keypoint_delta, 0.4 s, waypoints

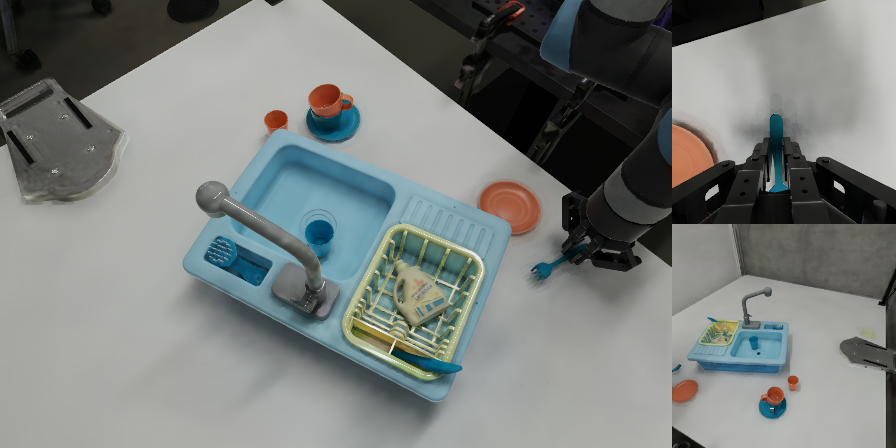R 345 645 275, -2 100 -2, 46 0 -89, 10. Camera 685, -2 89 45, 100 2 0

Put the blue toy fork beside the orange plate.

R500506500505500491495500509
